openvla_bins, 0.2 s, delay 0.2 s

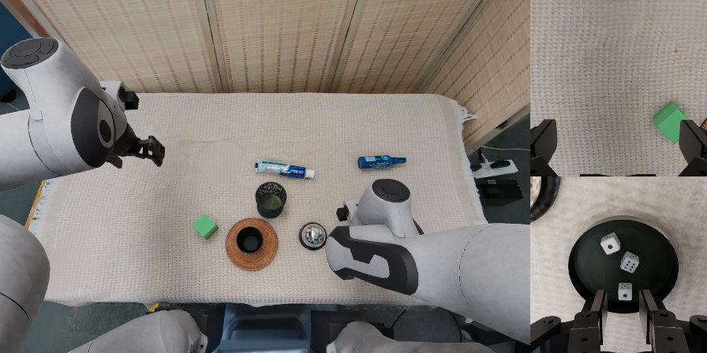R 246 230 799, 2 63 78, 98 -16 11, 24. L -293 -32 661, 1 39 92, 100 -4 0, 85. Camera 876, -1 -37 -93

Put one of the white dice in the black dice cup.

128 129 130 128 128 128 72 128 128 128 128 128 128 255
